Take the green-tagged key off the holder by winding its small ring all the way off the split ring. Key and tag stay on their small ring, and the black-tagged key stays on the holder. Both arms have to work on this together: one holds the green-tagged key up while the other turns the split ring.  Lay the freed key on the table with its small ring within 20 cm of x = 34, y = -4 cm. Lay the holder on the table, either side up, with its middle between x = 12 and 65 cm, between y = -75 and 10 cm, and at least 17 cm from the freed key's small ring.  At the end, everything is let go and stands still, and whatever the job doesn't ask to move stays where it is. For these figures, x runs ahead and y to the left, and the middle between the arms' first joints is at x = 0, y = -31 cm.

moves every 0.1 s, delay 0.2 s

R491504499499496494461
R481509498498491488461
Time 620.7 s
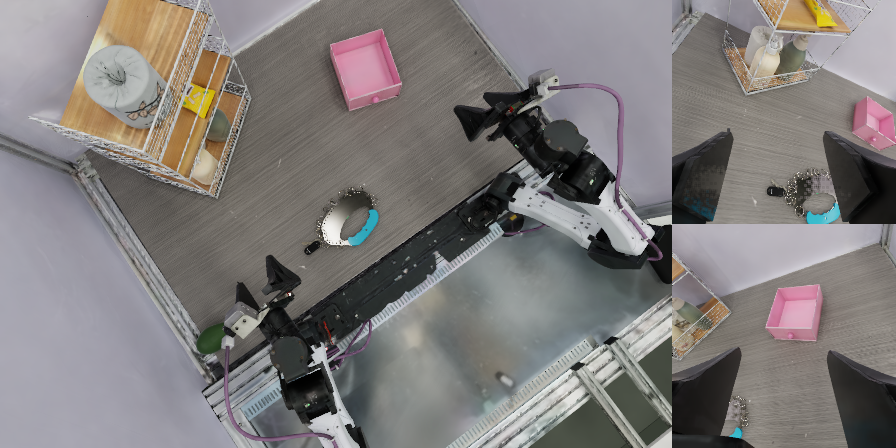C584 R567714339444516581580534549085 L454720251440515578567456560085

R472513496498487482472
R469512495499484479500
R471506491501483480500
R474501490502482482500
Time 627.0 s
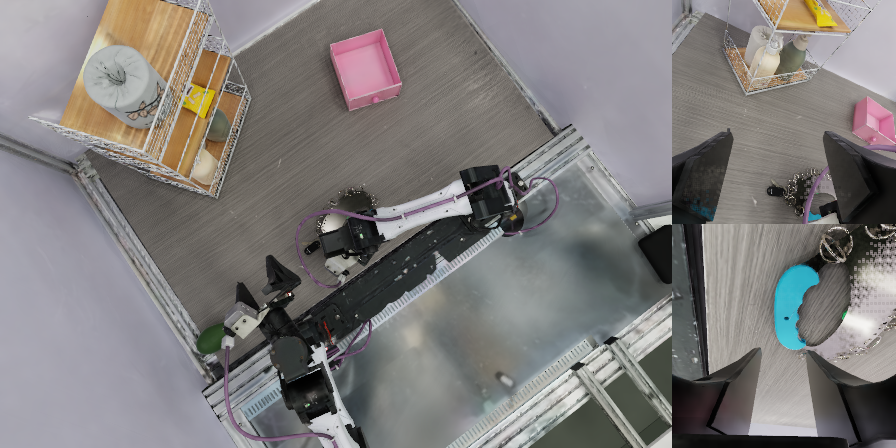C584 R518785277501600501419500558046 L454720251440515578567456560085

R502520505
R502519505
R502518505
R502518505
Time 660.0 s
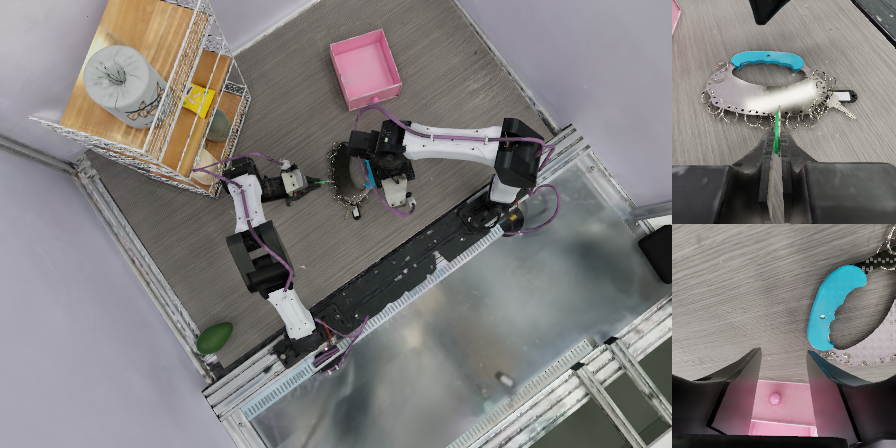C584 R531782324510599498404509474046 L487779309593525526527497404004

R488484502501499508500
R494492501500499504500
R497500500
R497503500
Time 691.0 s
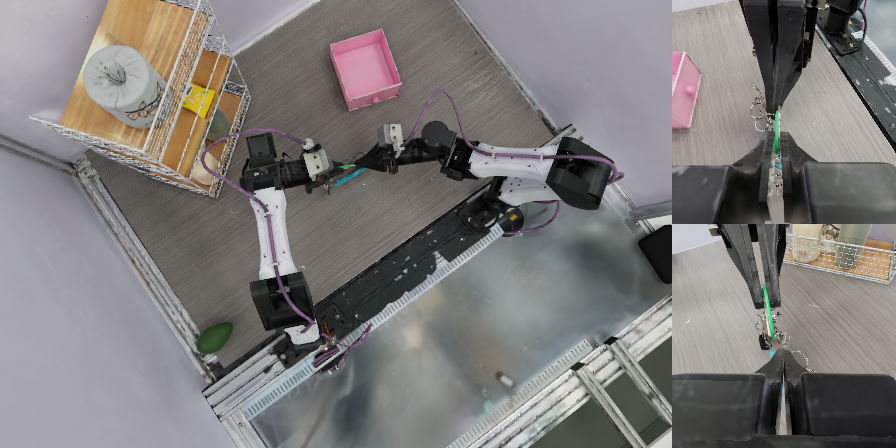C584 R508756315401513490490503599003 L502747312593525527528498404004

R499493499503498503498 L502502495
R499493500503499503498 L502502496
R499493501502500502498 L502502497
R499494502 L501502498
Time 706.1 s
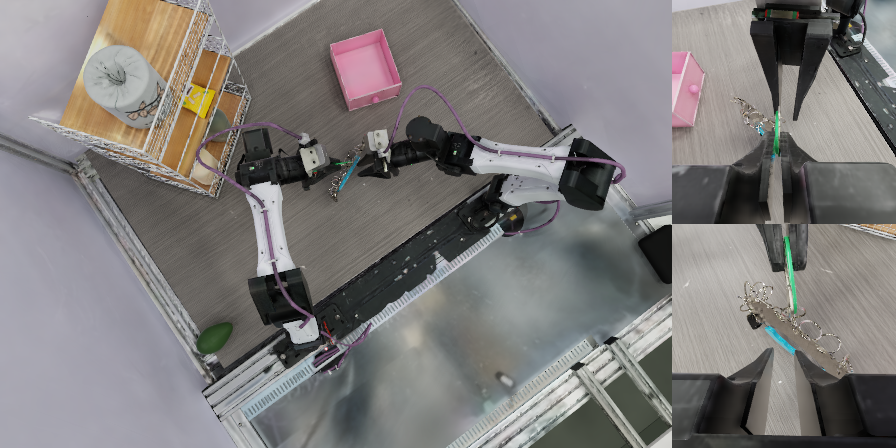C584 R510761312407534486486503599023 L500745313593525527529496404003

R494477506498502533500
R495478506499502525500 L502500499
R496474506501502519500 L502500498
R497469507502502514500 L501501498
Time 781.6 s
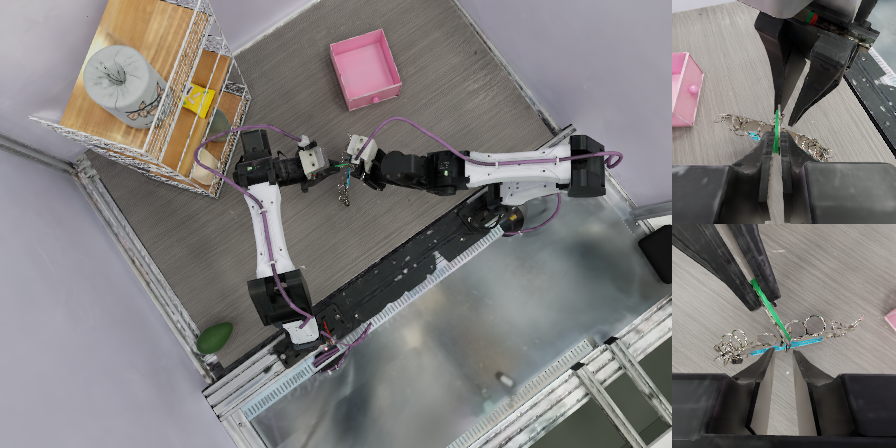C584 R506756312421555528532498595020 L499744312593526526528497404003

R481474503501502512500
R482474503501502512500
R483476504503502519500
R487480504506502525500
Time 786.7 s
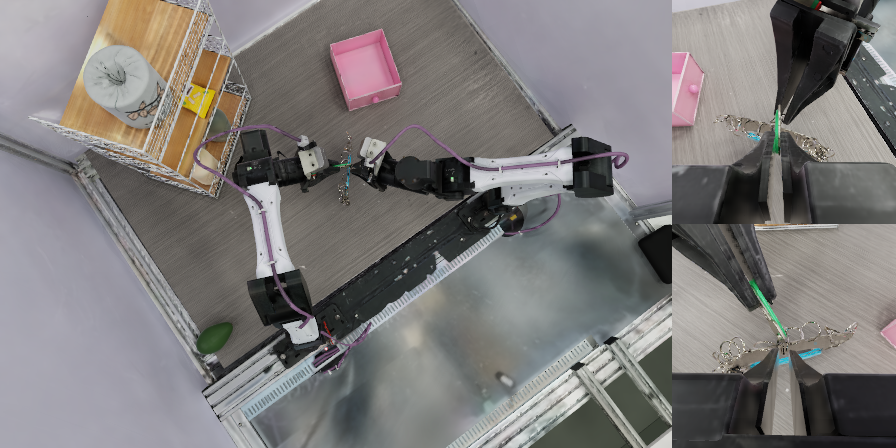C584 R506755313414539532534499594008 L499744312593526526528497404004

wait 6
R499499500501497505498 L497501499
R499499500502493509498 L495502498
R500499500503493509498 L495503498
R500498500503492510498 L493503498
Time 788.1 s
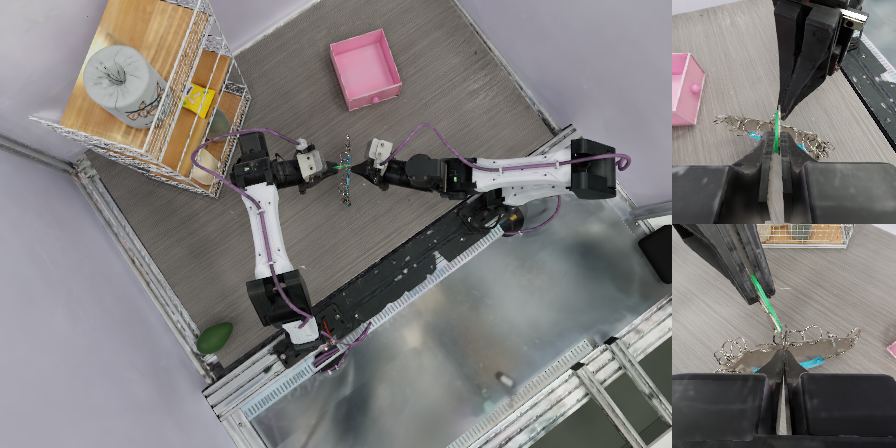C584 R506755312407527525526500596003 L498744310593526526527499404004

R501502500503492509498 L491510499497500499497
R501502501503491510498 L490513499496500498497
R500503501503490511498 L490514499496500498497
R499504501503492509498 L491514499495499498497
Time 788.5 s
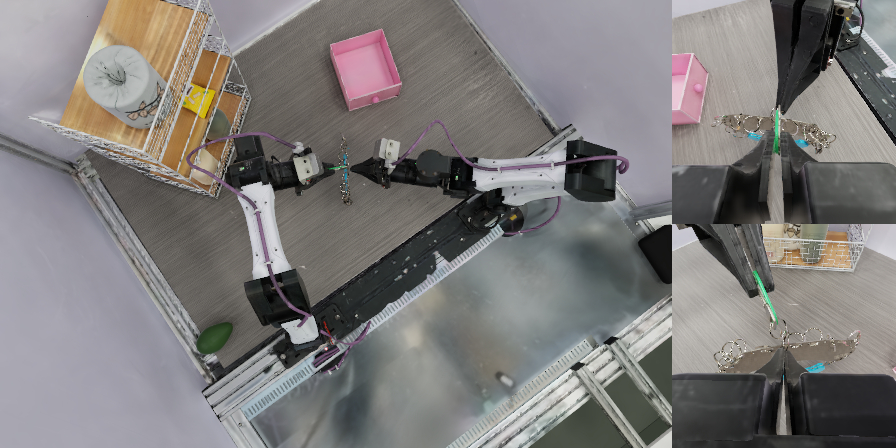C584 R506754312403515518518501598003 L496743310593526526527501404004

R499503500503495510498 L491515499495499499497
R499501500503497512498 L491515499495499499497
R500500501502499510498 L492515500495499499497
R500499502502500512498 L492518501495499499497
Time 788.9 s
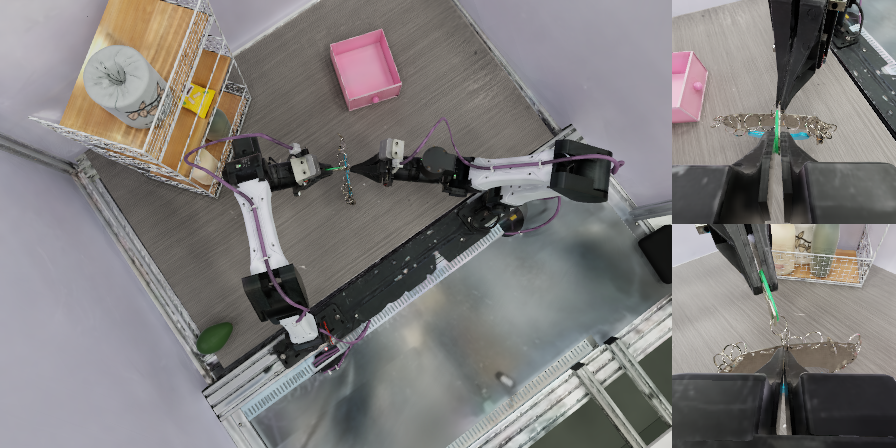C584 R506754312401505510510501599003 L495744309593525526526502404004

R501497503502501514498 L493518502496499499497
R501495503502501512498 L494520501496499499497
R501494503501501509498 L495522501495498499497
R502493503501501505498 L496523500495498499497
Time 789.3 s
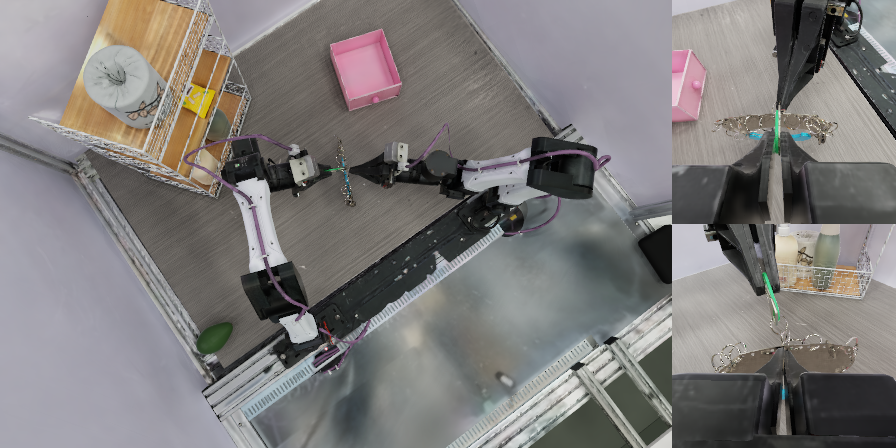C584 R506756311401495509509500600002 L495746309593525525526502403004

R501493503501501504498 L497525500495498499497
R500492503501501504498 L497523499495499500497
R500491502501501504498 L497519499495499501497
R500491502501500504498 L497517498495499502497
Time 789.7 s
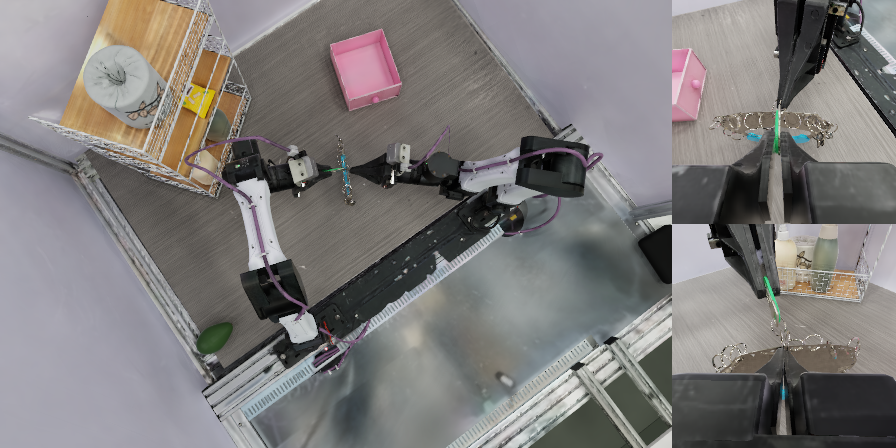C584 R506756312401493510510500600002 L495747310594523526527501404004

R500492501500500504498 L497518498494499502497
R500494501 L497518497494500502497
R500496499 L497518496493500502497
R500497499 L497517496494500502497
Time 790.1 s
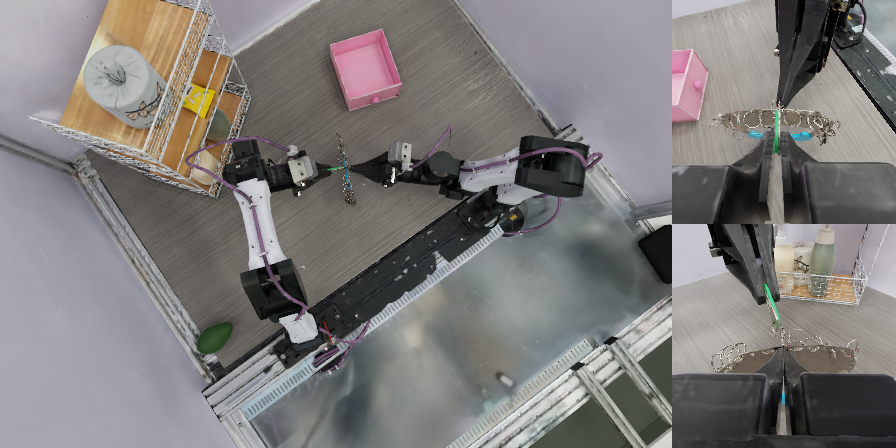C584 R506755313401491510510500599002 L494748310594522527527502404004

R499497499 L497517497494500502497
R499498499 L497515498495500502497
L498512499496500502497
L499508499497500502497
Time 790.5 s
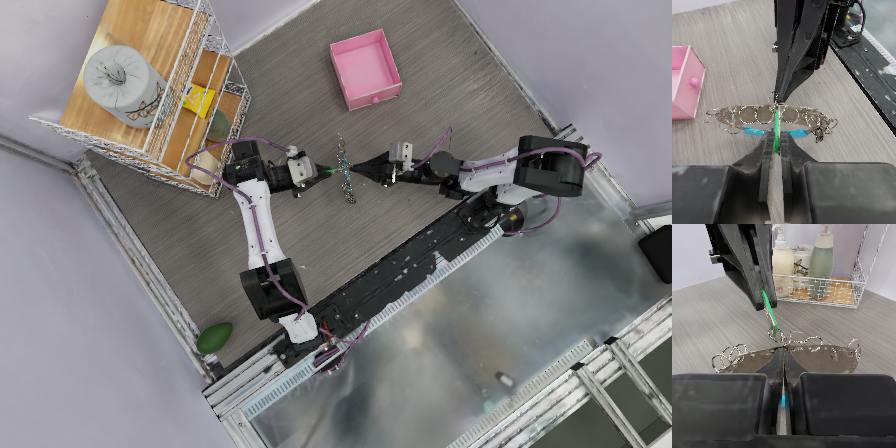C584 R506755313401490510510500599002 L494749310594523527527500404004

L499504499
L500502500
hold
hold
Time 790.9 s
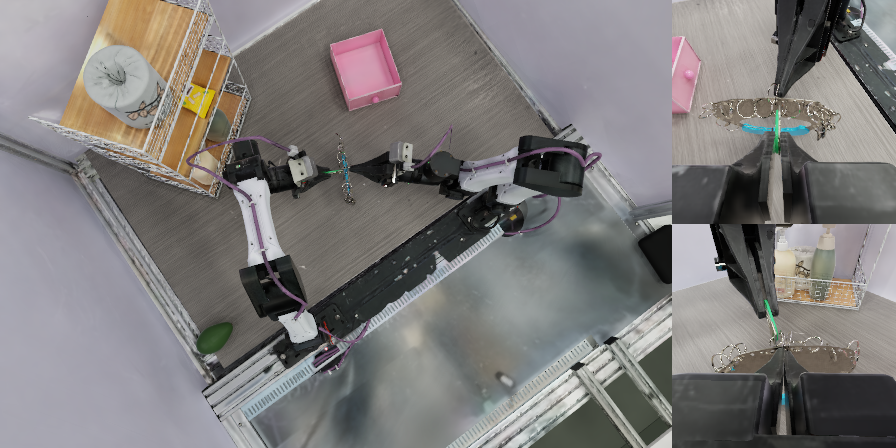C584 R506754312401489509509500600002 L494752309593525526527498404003

hold
hold
hold
hold
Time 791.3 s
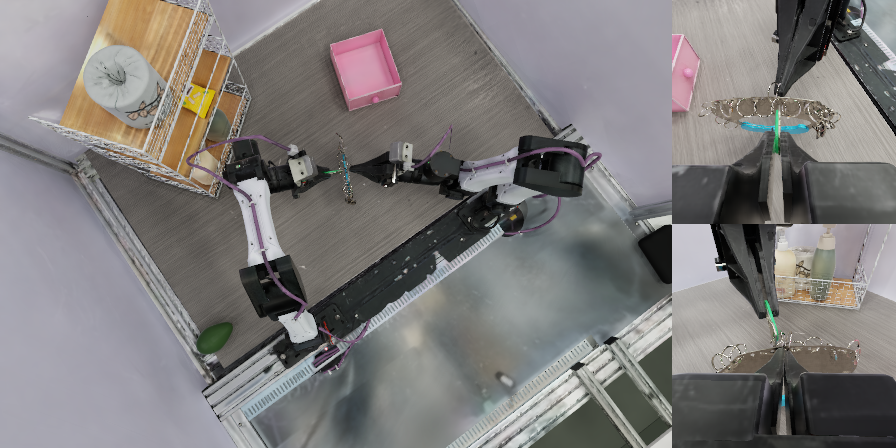C584 R506754312401489509509500600002 L494752310593525526528497404003

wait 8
L499496500
L498493500
L498491501
L499488501
R500498501 L499487502
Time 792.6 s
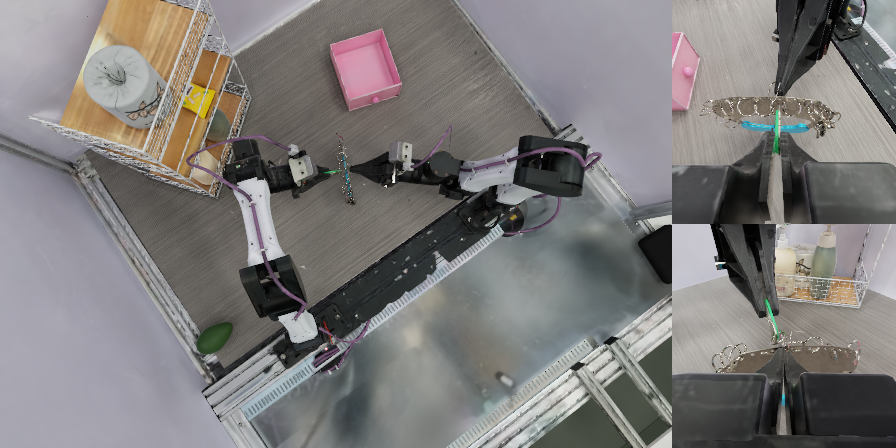C584 R506755312401490509509500600002 L494752309593526526528497404004

L499487502
R500499500501500500524 L499489502
R500500500501500500524 L500489502
R501500500500500500520 L500487504503500499497
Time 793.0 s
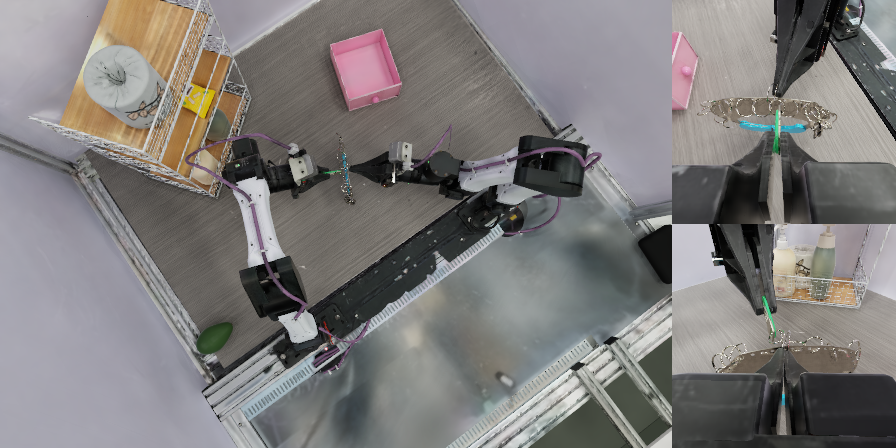C584 R506754312401490510510500600003 L494751309593527525528496404004

R502503499 L502483505503500498497
R503504498499503491500 L504477507504500497497
R504503497498506485500 L506475507503500497497
R504503498498507484500 L505476507503500497497
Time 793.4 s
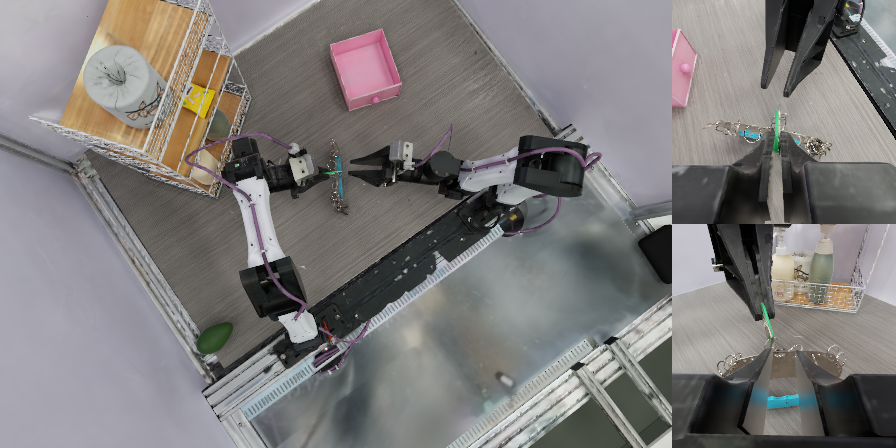C584 R506753313401488510510500599025 L493751309593528525527496404003

R502510497497507480500 L507477506502500496497
R502529499496508473500 L509476505503500496497
R502537500496508471500 L511477504502500496497
R504531499495509470500 L512477505504500496497
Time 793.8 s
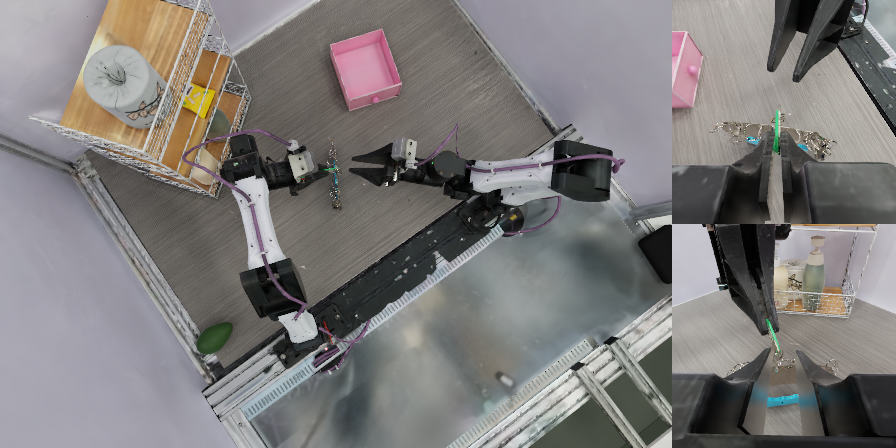C584 R506745312402492516516501599025 L493749310592529526528496404004

R505527499494511469500 L512476505505501496497
R506524498492512467500 L511476504506501496497
R508523498491513466500 L511476502506501497497
R511528500493510472500 L510476502506500497497
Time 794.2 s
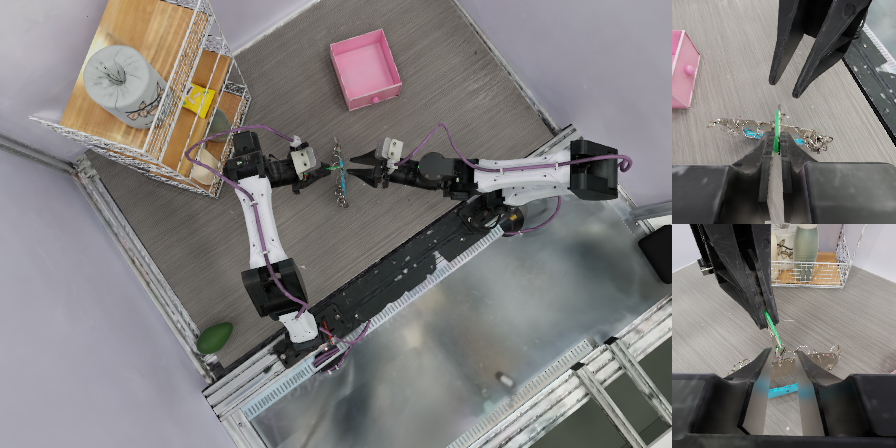C584 R504746312404512524525501597025 L494749311592529525529493404004

R513536501495507477500 L509476502507500497497
R514541500497503481500 L508476500507501496497
R512536498498501485500 L507476500507501496497
R508527497499500489500 L507477499506501496497
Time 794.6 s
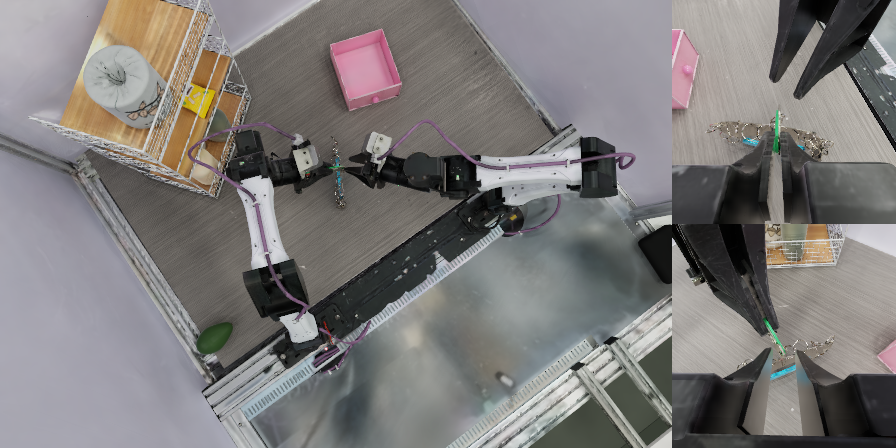C584 R504745312410529531533501594025 L495749312592530526529492405004

R506521497499500492500 L507477500507501496497
R504518497499500493500 L507477500506501496497
R503513497499500496500 L506480500505501496497
R502507498 L505485501504501496497
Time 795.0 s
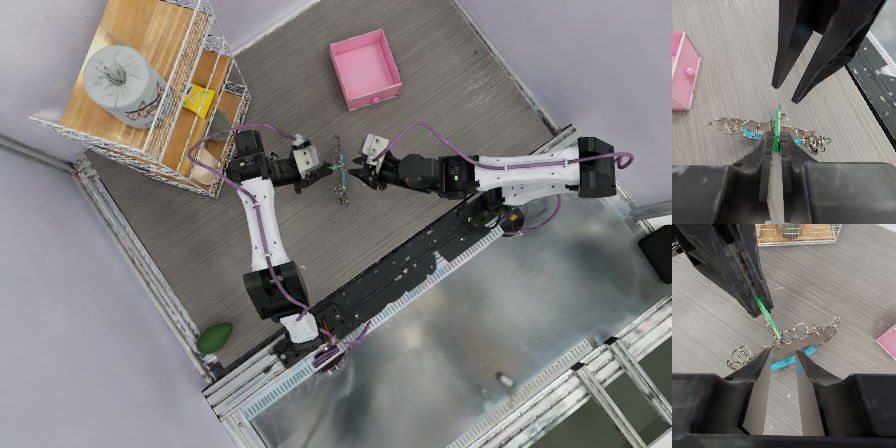C584 R505750312412536532534500594025 L495747311592530526529494405004

R501503499 L503491502502501497497
R501502500 L501495502
R501502500 L501498501
R501502500 L500502501
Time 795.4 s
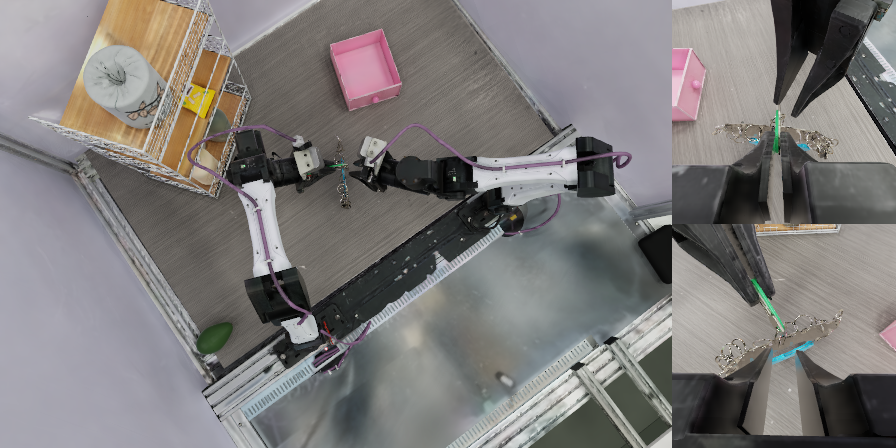C584 R506752312413539532534499594025 L497743311593526527528497404004

L499505500
L499505500
L499505500
R499497500 L499505501
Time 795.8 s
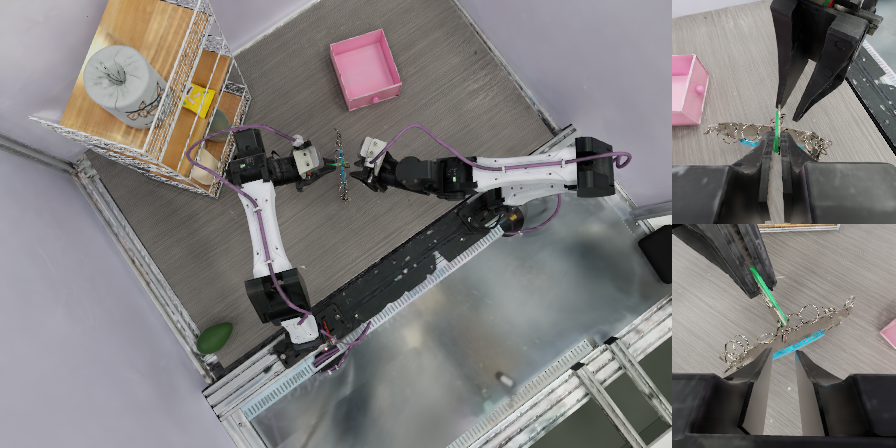C584 R506753312414540532534499594025 L497741312593525527528498404004

R499497500 L499505501
R499497500 L499505502
R499497500 L499505502
R499497500 L499504501
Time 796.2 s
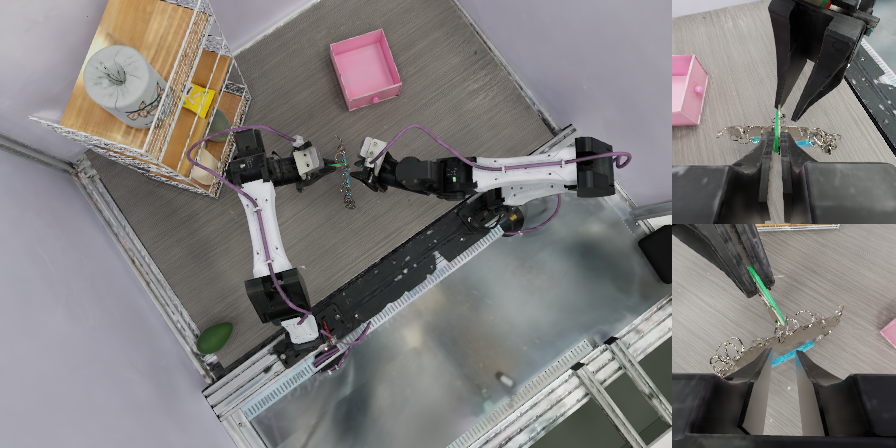C584 R506753312414540532534499594025 L497742311593525526528498404004

R499498500 L499502501
hold
hold
hold
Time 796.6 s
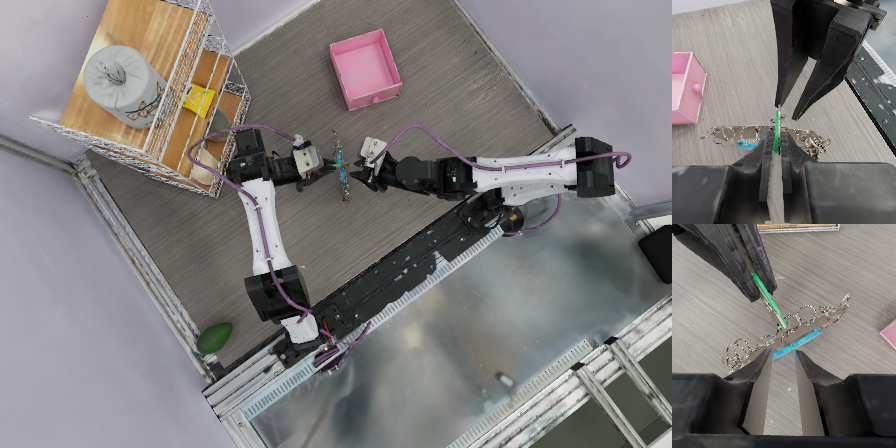C584 R506753312414539532534499594025 L497743312593525526528497404004

hold
hold
hold
hold
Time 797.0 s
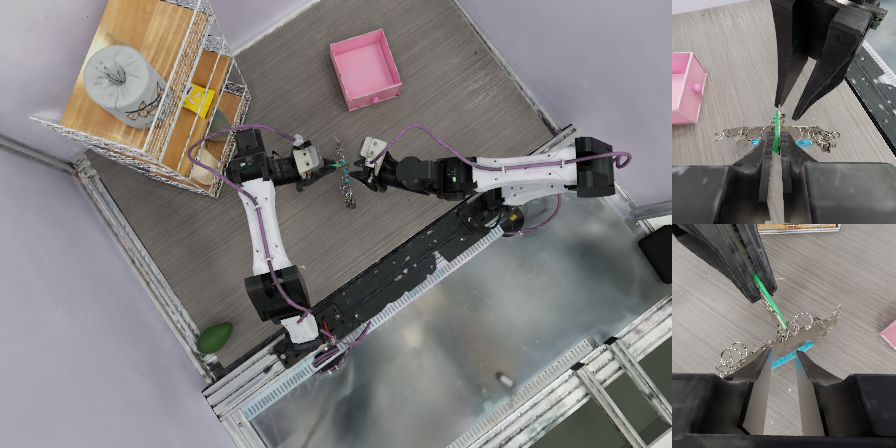C584 R506753312413539532534500594025 L497743312593525526528497404004

hold
hold
hold
hold
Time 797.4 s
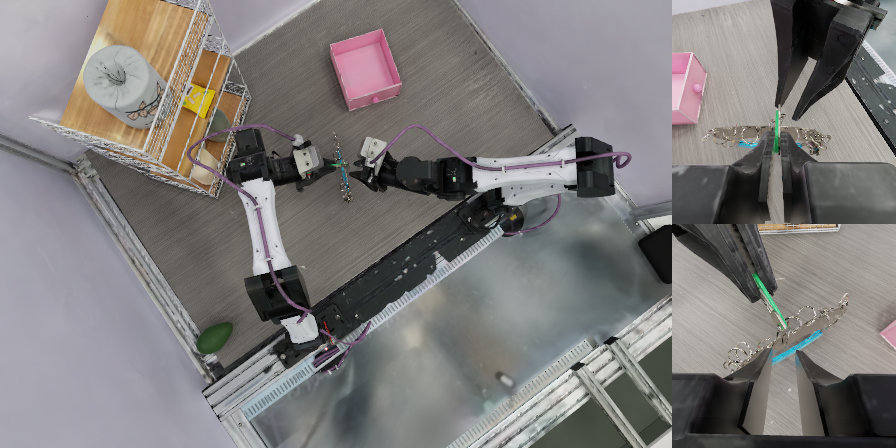C584 R506753312413539532534500594025 L497743312593525526528497404004

hold
hold
hold
hold
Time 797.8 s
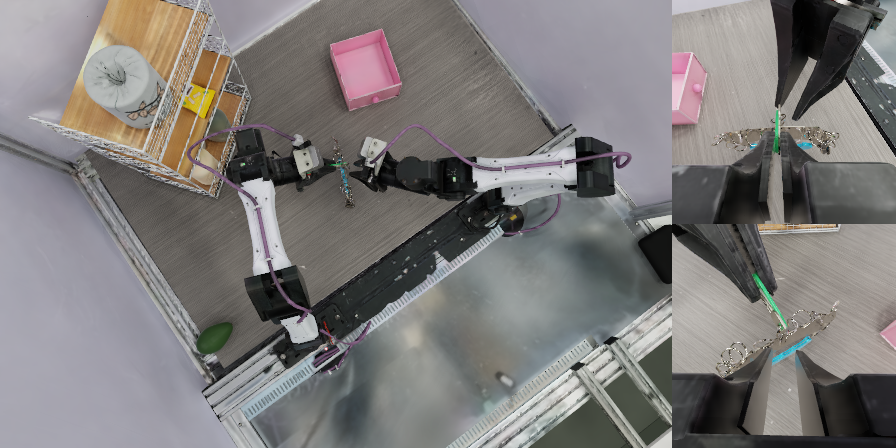C584 R506753312413539532534500594025 L497743312593525526528497404004

hold
hold
hold
hold
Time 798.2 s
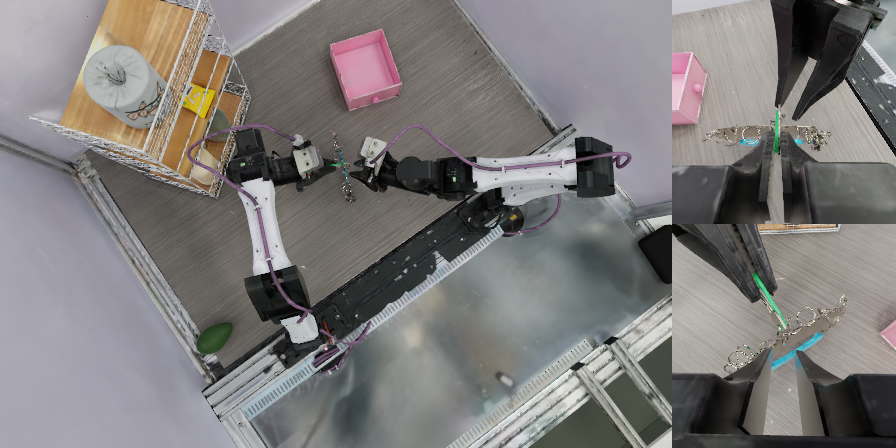C584 R506753312413539532534500594025 L497743312593525526528497404004

hold
hold
hold
hold
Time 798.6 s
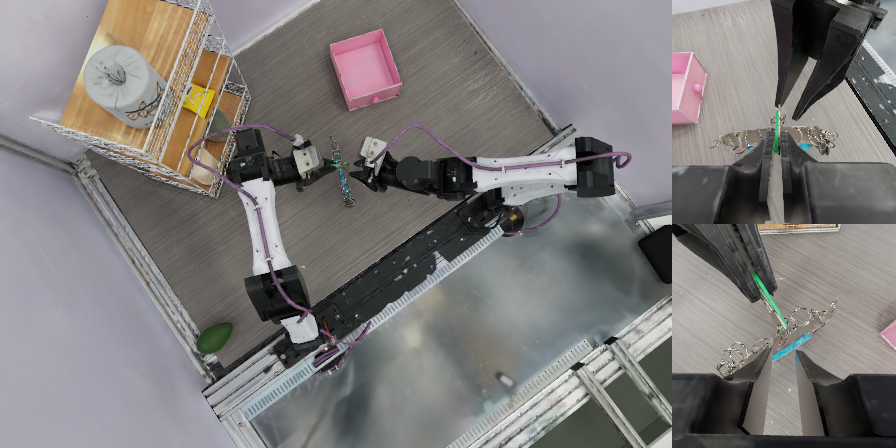C584 R506753312413539532534500594025 L497743312593525526528497404004

hold
hold
hold
hold
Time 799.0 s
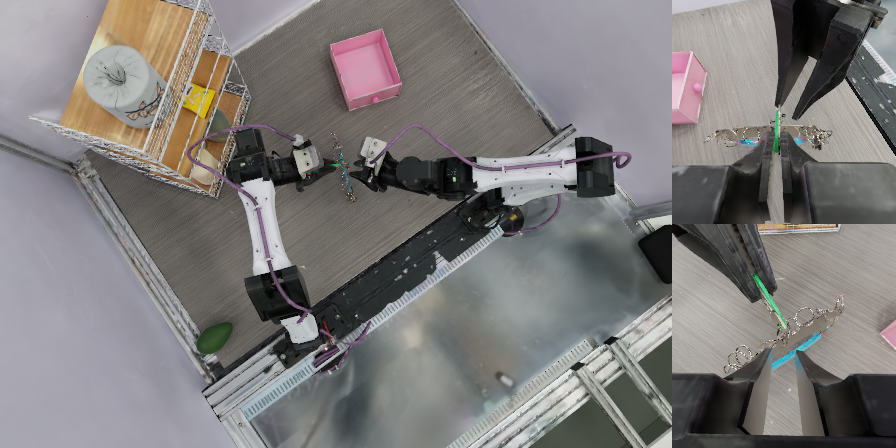C584 R506753312413539532534500594025 L497743312593526526528497404004

hold
hold
hold
hold
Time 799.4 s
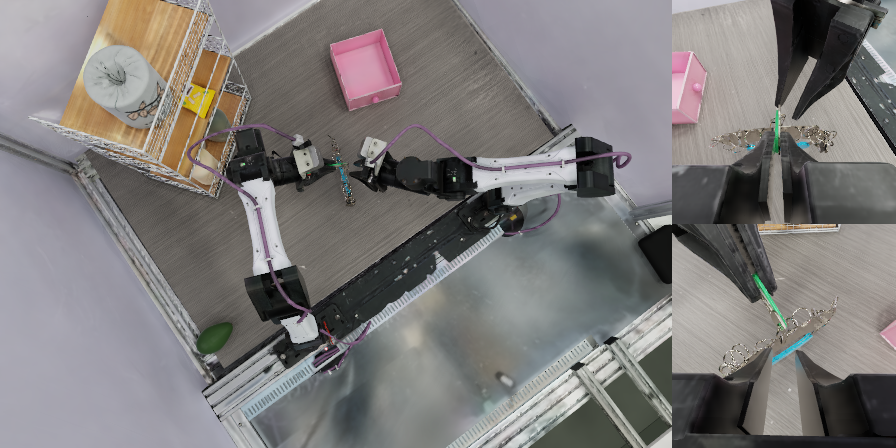C584 R506753312413539532534500594025 L497743312593526526528497404004

hold
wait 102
R498499501498501494495
R495499501497502489495
R494499501496502489500
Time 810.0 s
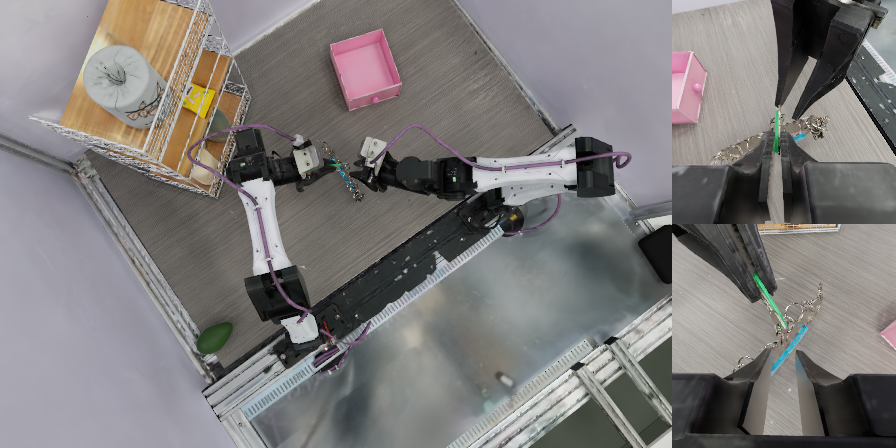C584 R506753312414539532534499594025 L497743312593526526528497404004

R494505501494503486500
R499515502493503481500
R501516501494503483500
R503514502495502488500
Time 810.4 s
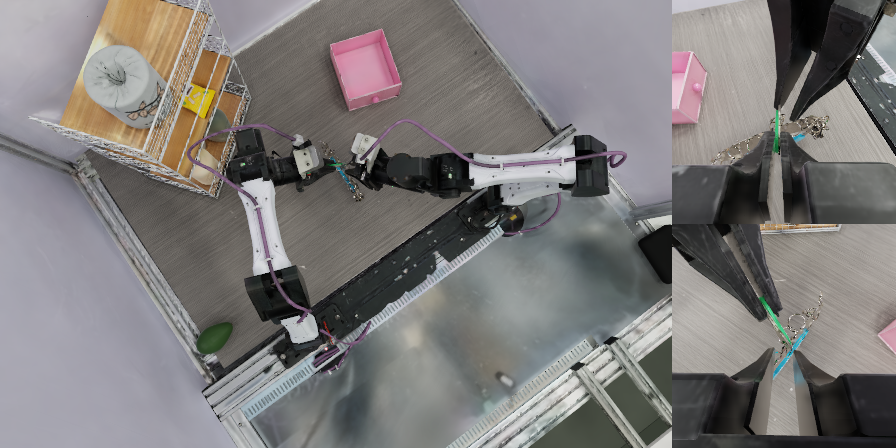C584 R503749312417546531535499594021 L497743312593526526528497404004

R507514501497502492500
R505512501497501494500
R502508501498501497500
R500507501498501498500
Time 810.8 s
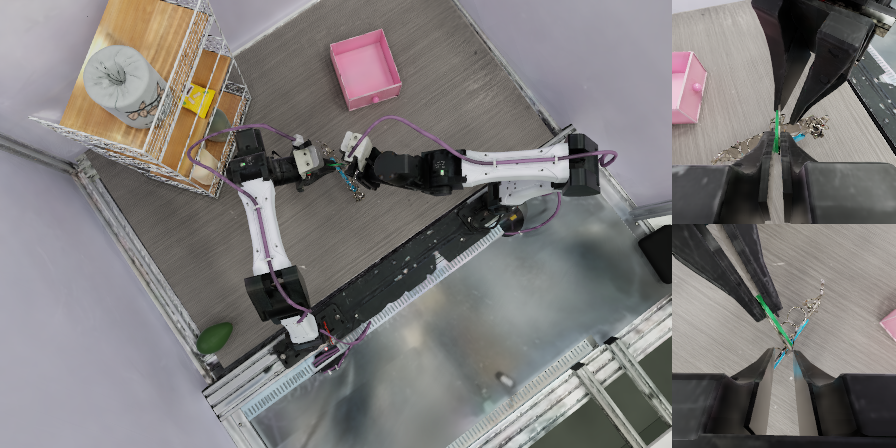C584 R503751312422555531536498593021 L497743312593526526528497404004

R499505501
R499504501
R499502501
hold
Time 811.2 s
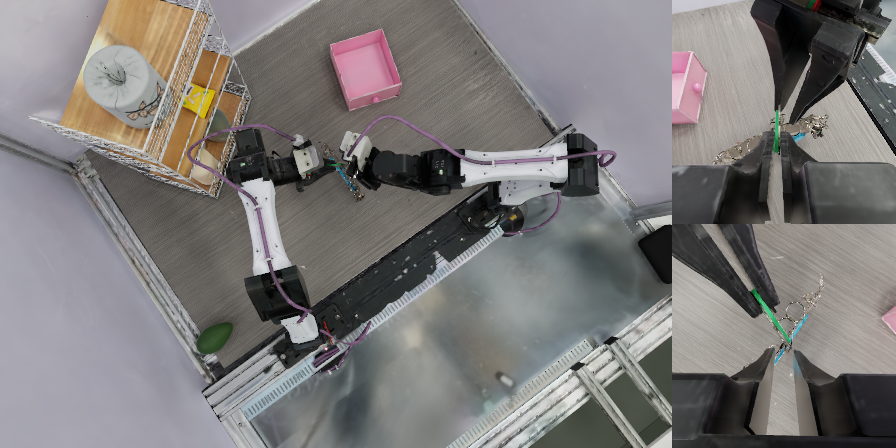C584 R503753312424557531536499593021 L497743312593526526528497404004

hold
R499498500
hold
hold
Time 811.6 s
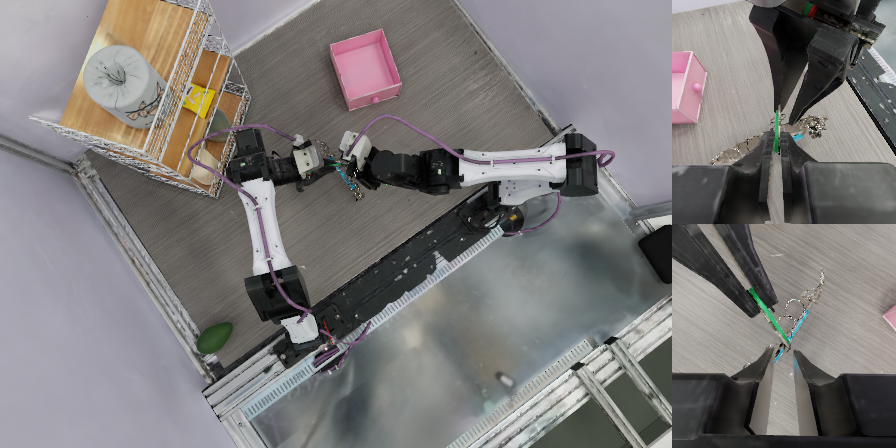C584 R503753312424557531537499593021 L497743312593526526528497404004

hold
hold
hold
hold
hold
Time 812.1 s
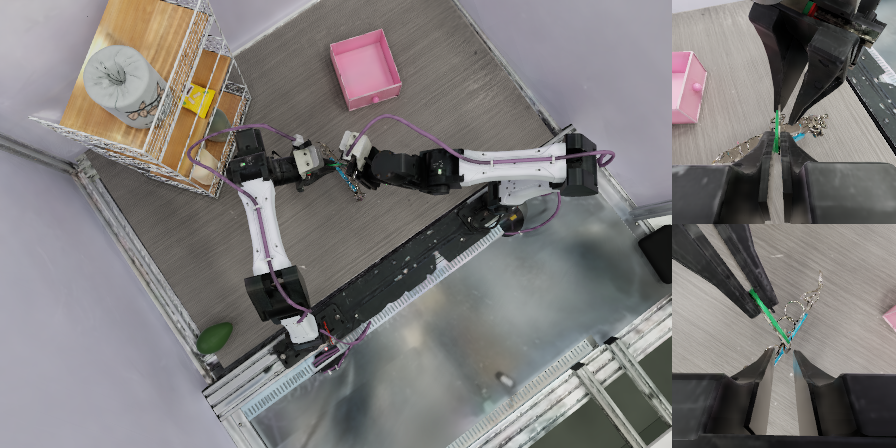C584 R503753312424557531537499593021 L497743312593526526528497404004

hold
hold
hold
hold
hold
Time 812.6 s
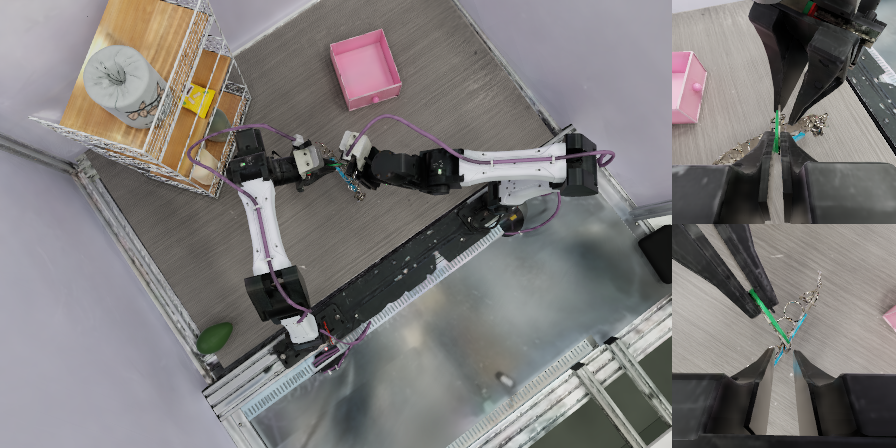C584 R503753312424557531537499593021 L497743312593526526528497404004

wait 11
R500500501
R499500503
R499500502500500500479
R499500502500500500479
R499500501500500500488
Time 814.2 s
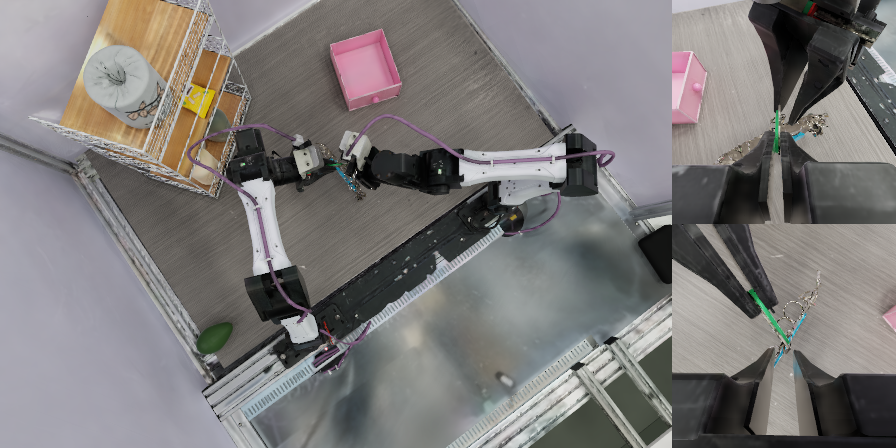C584 R503753312424557531537499593021 L497743312593526526528497404004

hold
hold
hold
hold
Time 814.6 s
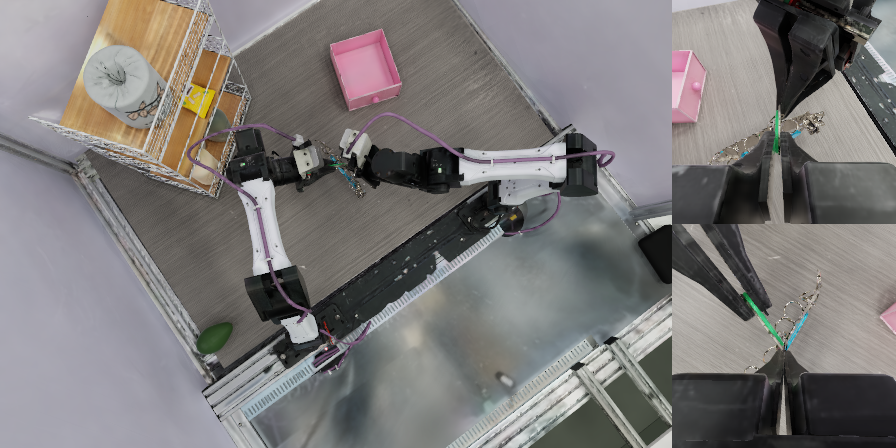C584 R503753313424557531538499593002 L497743312593526526528497404004

hold
hold
hold
hold
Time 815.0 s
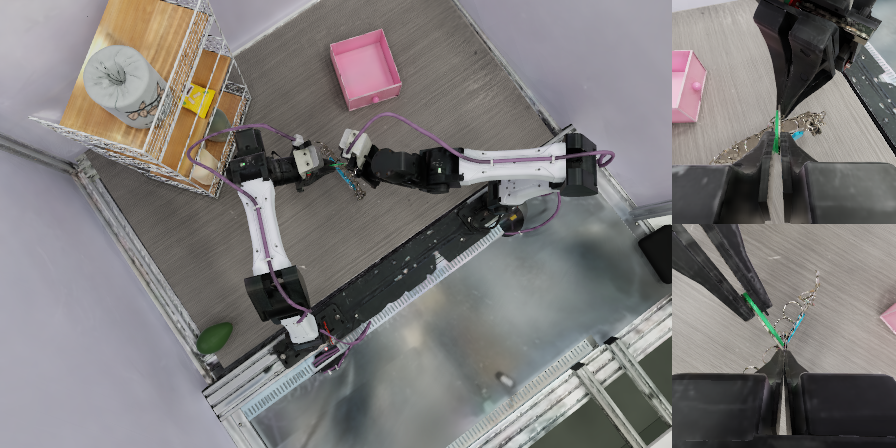C584 R503753313424557531538499593002 L497743312593526526528497404004

hold
hold
hold
hold
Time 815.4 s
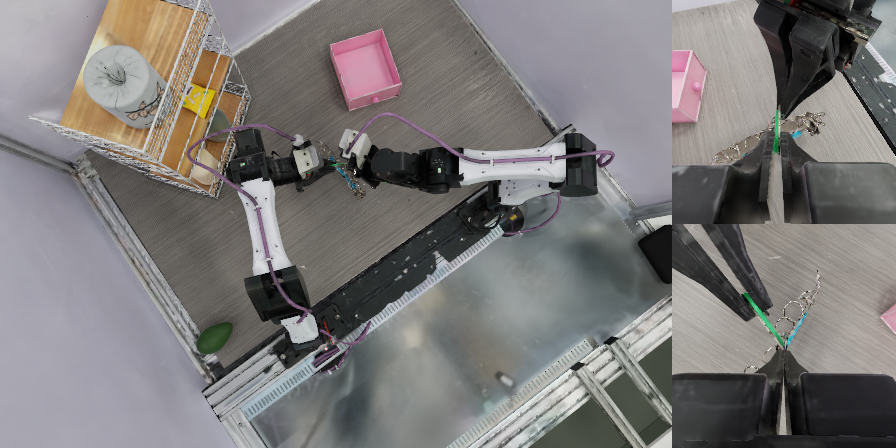C584 R503753313424557531537499593002 L497743312593526526528497404004

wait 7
R500501500503497507498 L498501498
R500501500505495514498 L496502497
R501501500505495513498 L496502498
R503501500506494516498 L495503497
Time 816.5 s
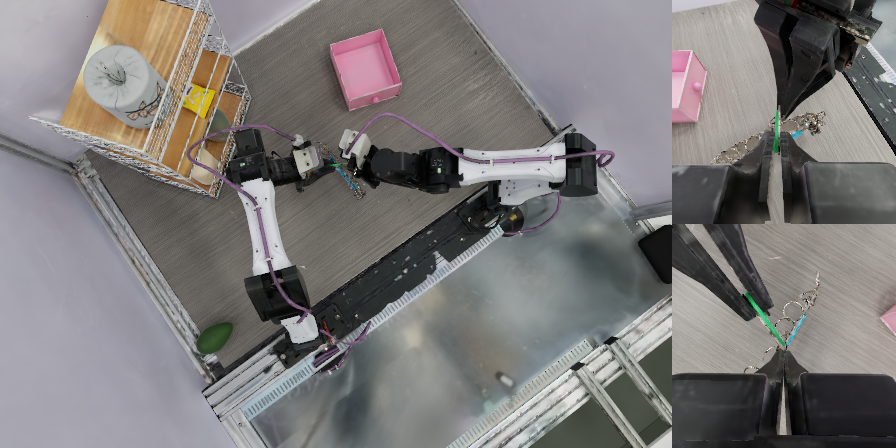C584 R503753313423555531537499593002 L496743312593526526528497404004

R502501501507493517498 L493504497
R503501501505494515498 L493504498
R504500501506494517498 L493505499
R503500502506494518498 L491505500
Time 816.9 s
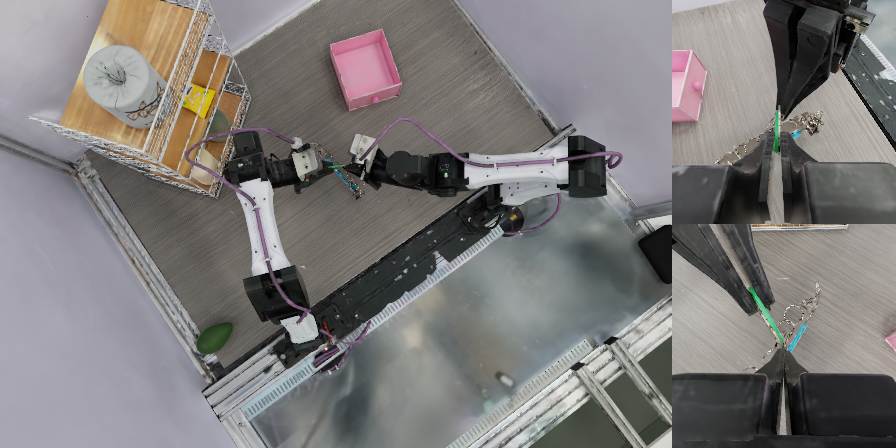C584 R502753312414543528531500595002 L496743311593526526527498404004

R504501502507493522498 L491506499
R505500503507492524498 L490506499
R504499503507492526498 L491505500
R503497502506491527498 L493503501
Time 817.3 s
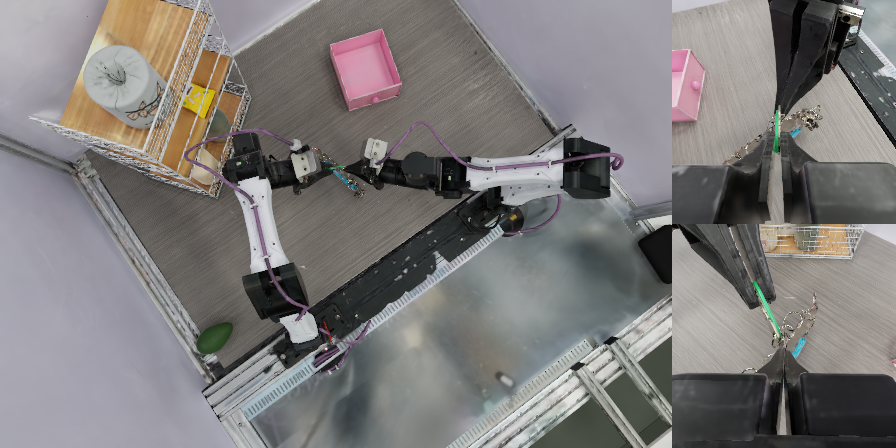C584 R503754312405523522523500597002 L495744310593526525526499404004

R502496501506491527498 L495502501
R504495501505491527498 L496501501497499499497
R506493500504494520498 L497499502497499499497
R508493500502497513498 L499498502497499498497
